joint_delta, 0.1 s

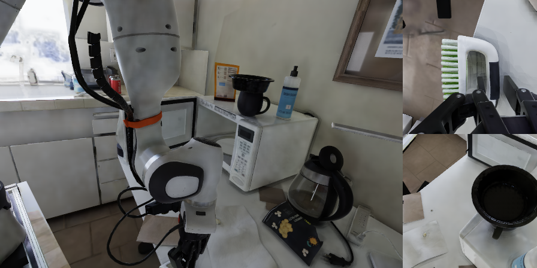R joints -28 33 -11 -138 -20 165 69, 321 -297 21, -20 -9 -98, 98 2 -20, 29. Camera 66 -518 540, 71 60 -38, 67 -74 9

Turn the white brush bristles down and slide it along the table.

R500500500500500500500497
